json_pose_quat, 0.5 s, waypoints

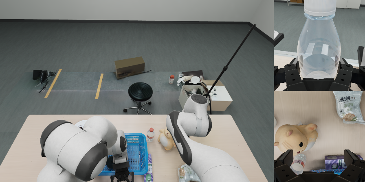R 349 -248 304, -1 0 -100, -100 -3 1, 85. L 62 60 124, -88 -23 -42, -26 97 1, 55. Camera -74 1 1110, 68 4 -73, 8 -100 2
{"right": {"position": [0.349, -0.248, 0.304], "rotation": [0.003, 0.716, -0.698, -0.002], "gripper": 0.085}, "left": {"position": [0.062, 0.060, 0.124], "rotation": [0.533, 0.113, -0.836, 0.064], "gripper": 0.055}}

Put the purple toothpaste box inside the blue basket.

{"right": {"position": [0.348, -0.248, 0.304]}, "left": {"position": [0.061, 0.061, 0.124], "rotation": [0.535, 0.110, -0.835, 0.064], "gripper": 0.082}}
